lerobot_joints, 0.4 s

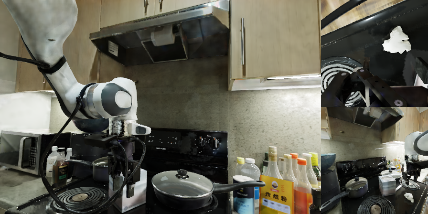R joints -5 -19 5 -153 -2 133 23, 389 -13 126, -3 -6 -100, 36 93 -7, 70. Camera -24 -300 351, 92 38 7, 38 -93 2
{"j1.pos": -5.1, "j2.pos": -19.2, "j3.pos": 4.8, "j4.pos": -153.5, "j5.pos": -2.2, "j6.pos": 133.3, "j7.pos": 22.7, "grip.pos": 80}

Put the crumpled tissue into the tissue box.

{"j1.pos": -4.0, "j2.pos": -17.0, "j3.pos": 5.3, "j4.pos": -156.3, "j5.pos": 1.1, "j6.pos": 139.9, "j7.pos": 25.3, "grip.pos": 80}
